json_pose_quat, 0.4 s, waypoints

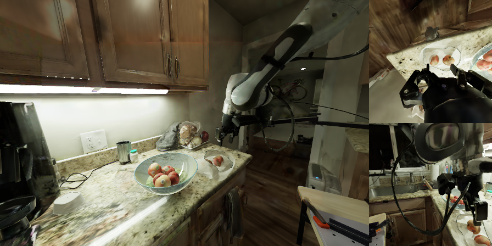R 457 -226 165, 18 -11 -98, 55 84 0, 70. Camera 324 394 397, 52 -84 -18, -85 -52 -5
{"arm": {"position": [0.457, -0.226, 0.165], "rotation": [0.101, 0.284, 0.953, -0.029], "gripper": 0.070}}

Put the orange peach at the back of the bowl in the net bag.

{"done": true}
